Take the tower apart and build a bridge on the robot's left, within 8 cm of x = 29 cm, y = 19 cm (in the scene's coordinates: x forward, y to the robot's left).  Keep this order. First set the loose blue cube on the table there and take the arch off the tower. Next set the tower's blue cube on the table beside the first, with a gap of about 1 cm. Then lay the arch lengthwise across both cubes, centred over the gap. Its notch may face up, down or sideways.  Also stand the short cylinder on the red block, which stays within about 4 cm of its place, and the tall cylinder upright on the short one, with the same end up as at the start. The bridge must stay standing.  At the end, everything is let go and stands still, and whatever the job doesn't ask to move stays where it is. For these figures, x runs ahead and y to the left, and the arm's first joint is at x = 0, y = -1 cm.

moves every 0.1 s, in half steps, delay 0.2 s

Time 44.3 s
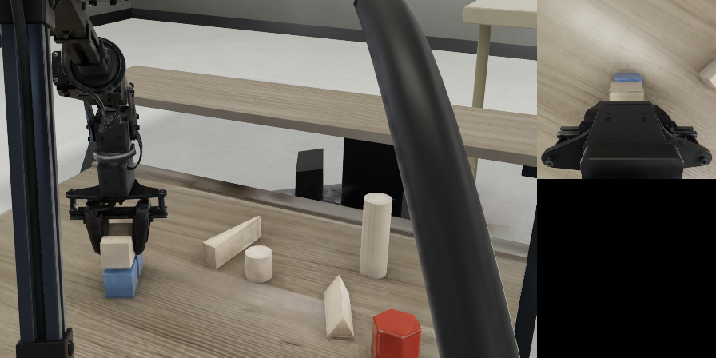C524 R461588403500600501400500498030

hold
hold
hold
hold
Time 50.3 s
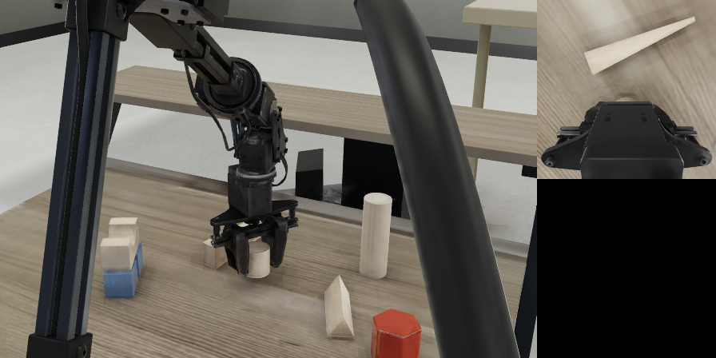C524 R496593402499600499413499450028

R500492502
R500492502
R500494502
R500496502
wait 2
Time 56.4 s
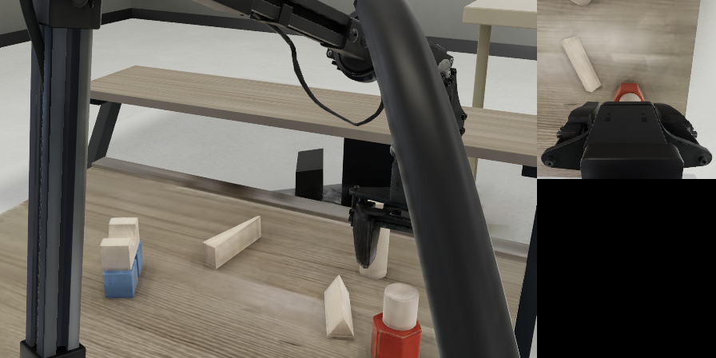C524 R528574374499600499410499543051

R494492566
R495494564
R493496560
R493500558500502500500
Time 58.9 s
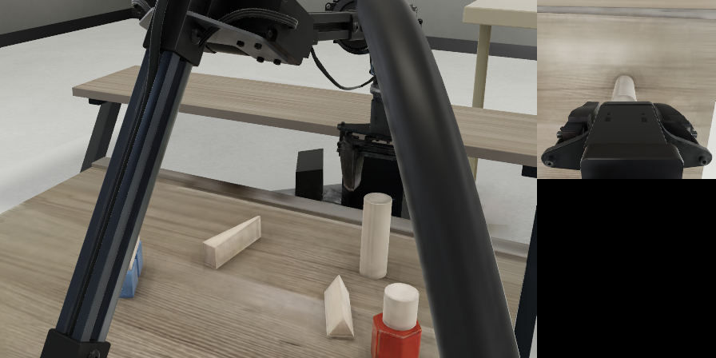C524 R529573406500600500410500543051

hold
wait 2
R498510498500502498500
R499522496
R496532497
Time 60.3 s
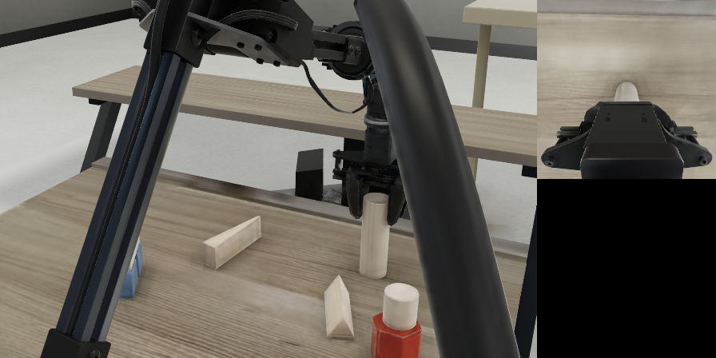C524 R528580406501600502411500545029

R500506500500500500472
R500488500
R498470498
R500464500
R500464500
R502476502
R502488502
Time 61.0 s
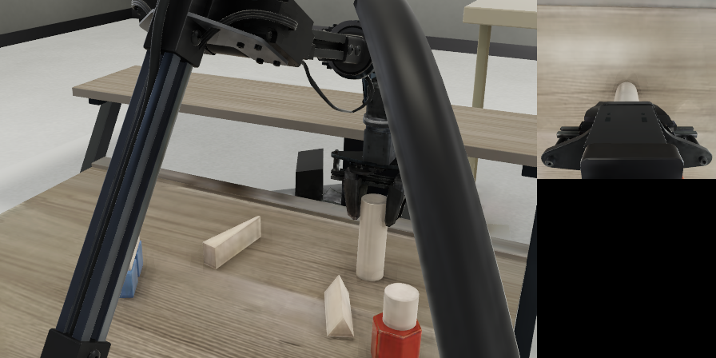C524 R527580405499600499411499545029

R500492500
R500492500
R500492500
R500492502
R502494502
R500496500
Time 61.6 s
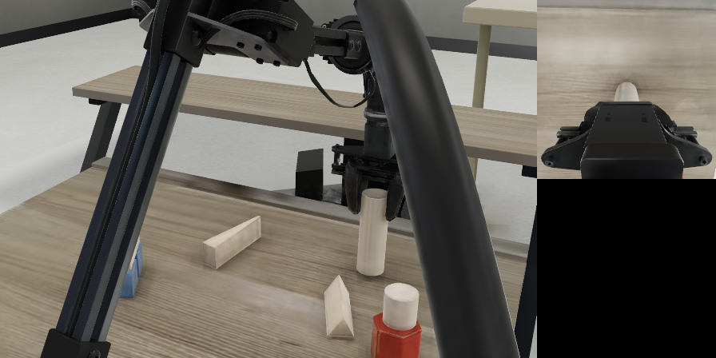C524 R527579405499600499411499545029

hold
hold
hold
hold
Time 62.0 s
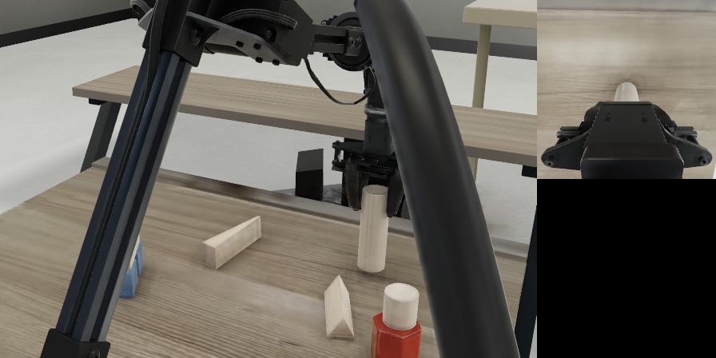C524 R528578405499600500411500545029

R501478492
R500458486
R502446470
R506444456
R506452446
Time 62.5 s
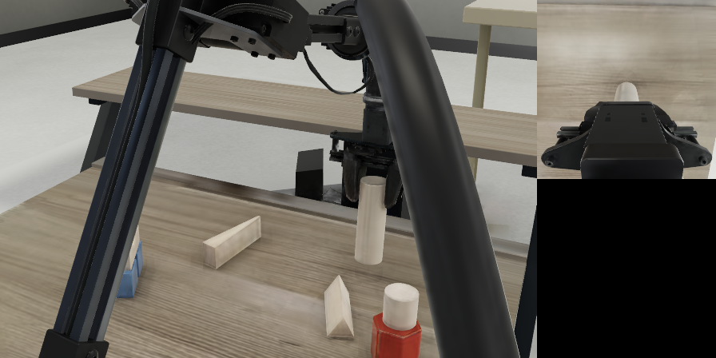C524 R527573404499600499411499545029

R509462437
R507472436
R507476438
R507480440
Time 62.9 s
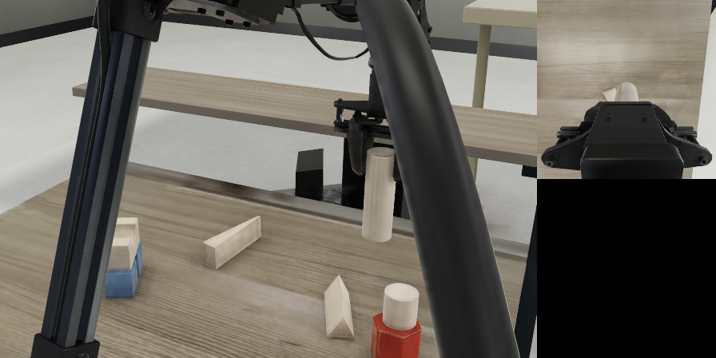C524 R527563395500600501411500545029

R509484443
R508488447
R508492449502502498490
R507496455
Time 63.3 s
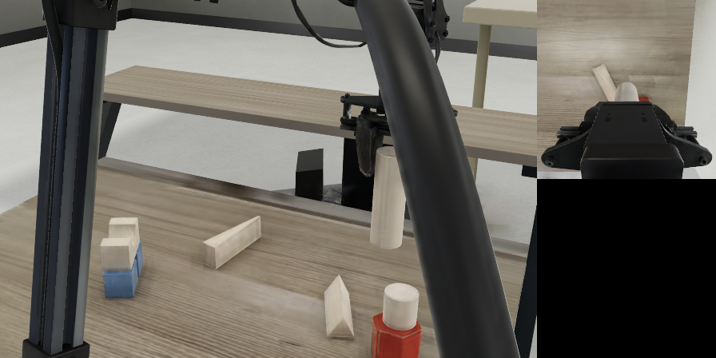C524 R527559384500600500411499545029

R506496456
R506498475
R506504477
R506506477
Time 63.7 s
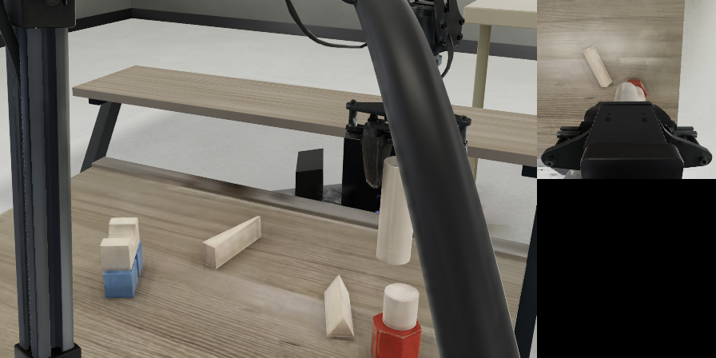C524 R527558375499600500412499547029

R505506479
R506508485
R504512486
R504514486
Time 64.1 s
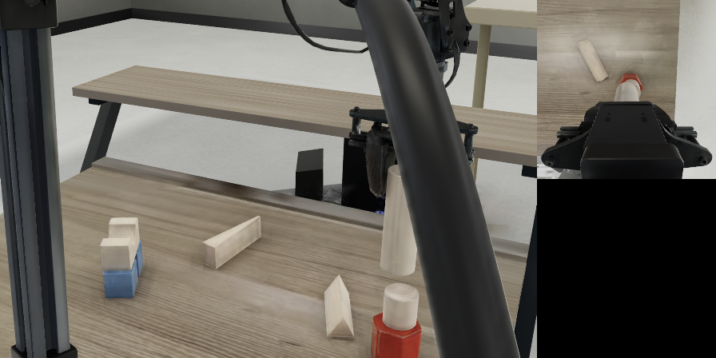C524 R527559371500600500412499547029

R503510490
R505510495
R504514499
R504514499
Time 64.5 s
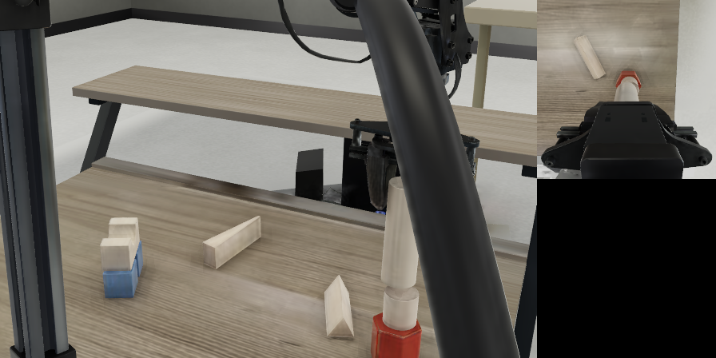C524 R527561370500600501412500547029

R503508496
R503506496
R504506499
R504504499
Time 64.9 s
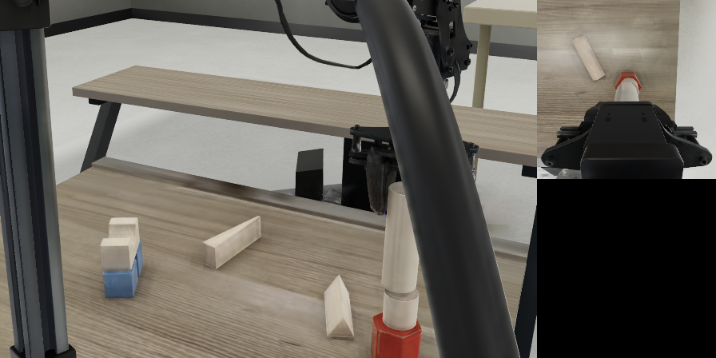C524 R527562370500600501412500547029

R504504499
R504504499
R502504498
R502502498
hold
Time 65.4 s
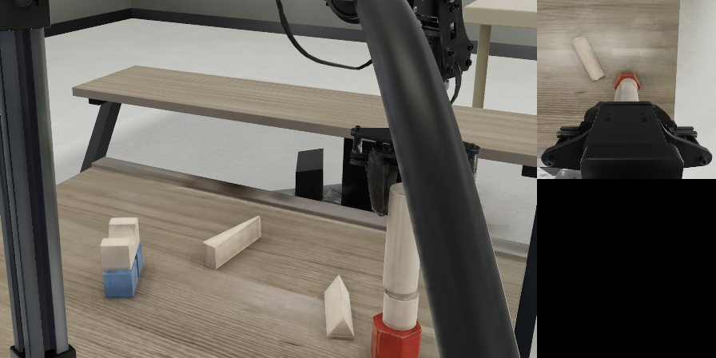C524 R528562370500600501411500546029

hold
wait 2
R500506500
R500510500
R498508500500500500515
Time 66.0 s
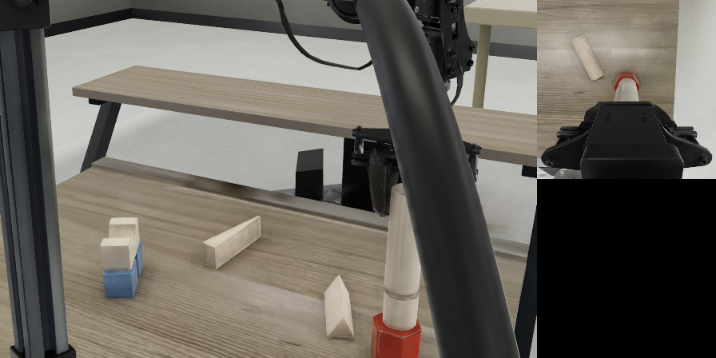C524 R528562370501600501411500546029

R500502500500500500515
R500502500500500500512
hold
hold
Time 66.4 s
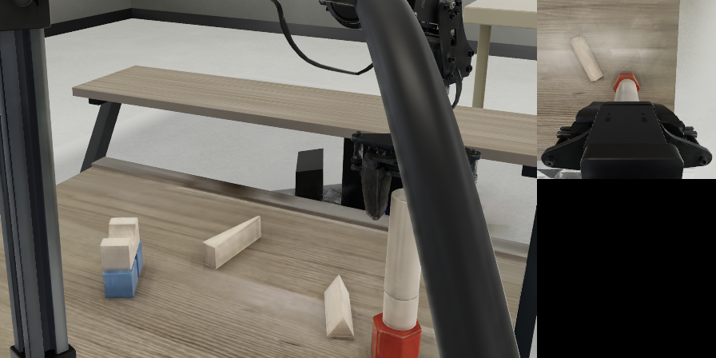C524 R528563370501600501411500546041

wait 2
R500486500500500500509
R500472500498500500509
R500456500500500500505
R502446500
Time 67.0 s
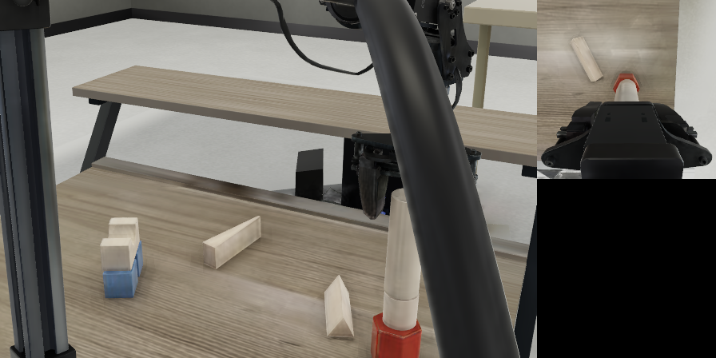C524 R527563370500600501411500546048

R491442505
R481440507
R468444511
R457450516
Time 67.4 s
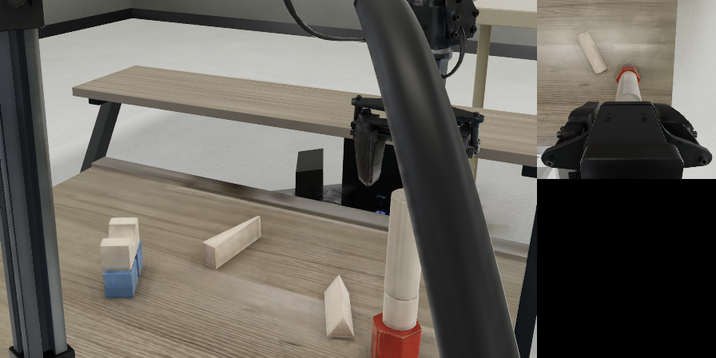C524 R527554369498600499411499546051

R470470514
R487486506
R496494501
R496494501
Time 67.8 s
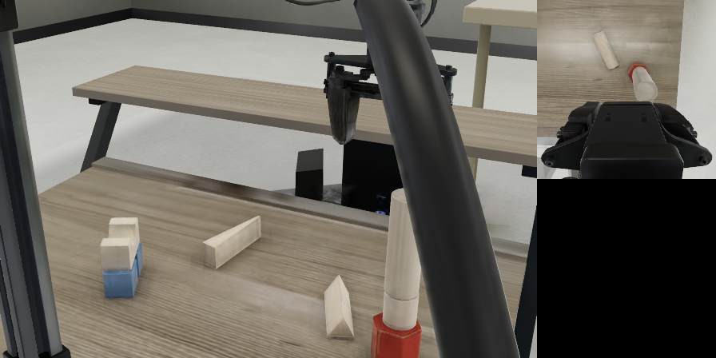C524 R522547371499600500411499545051

R496494501
R496494501
R498494502
hold
hold
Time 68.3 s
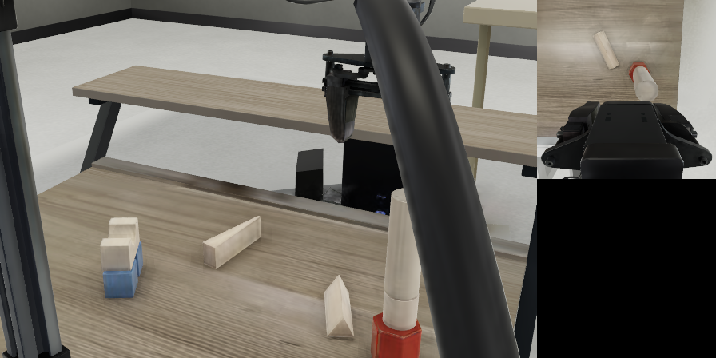C524 R521547371499600500411499546051

hold
hold
hold
hold
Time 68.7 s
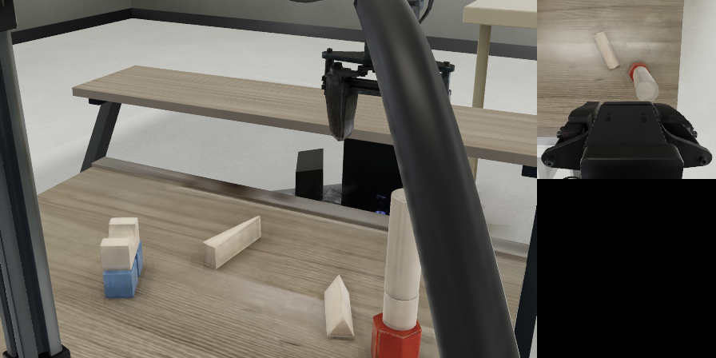C524 R521547371499600500411499546051

hold
hold
hold
hold
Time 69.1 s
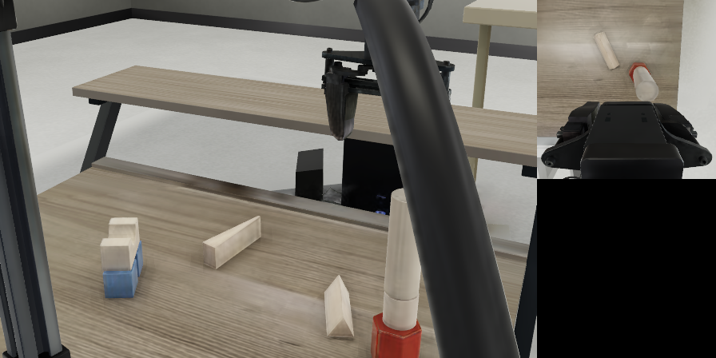C524 R521547371499600500411499546051

hold
hold
hold
hold
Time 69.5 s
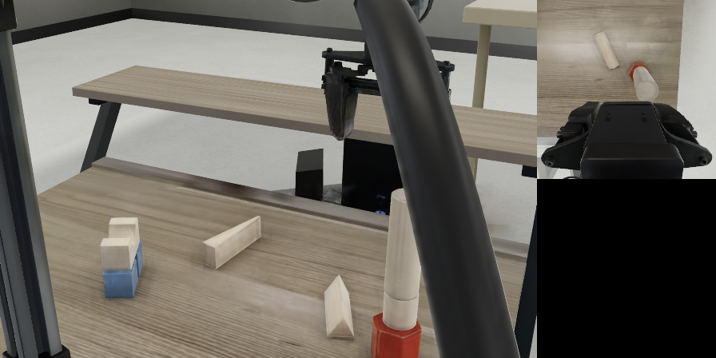C524 R521547371499600500411499546051

done
